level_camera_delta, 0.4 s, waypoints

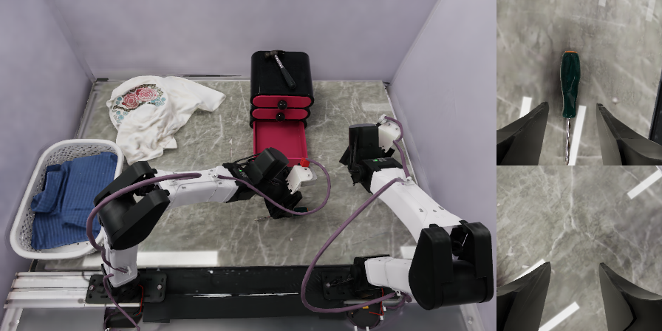R 346 749 453, 46 63 63, 81 0 -59, 56. L 129 791 333, 74 67 3, 21 -19 -96, 53. Camera 860, 2 86 50, 100 -2 0

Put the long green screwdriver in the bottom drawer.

R497501505498498502501 L512485505503500494501
